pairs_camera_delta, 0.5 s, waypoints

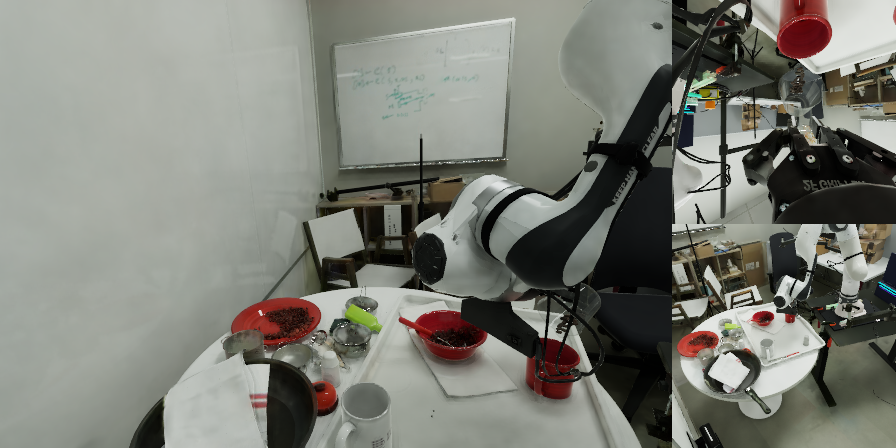R 415 116 602, 86 20 47, -43 -21 88, 25. Camera 512, -7 -97 -24

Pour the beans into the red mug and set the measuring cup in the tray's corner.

position x=-24 y=+21 z=-3 rotation rx=+3.9 ry=+3.2 rz=-9.6 grip=-25
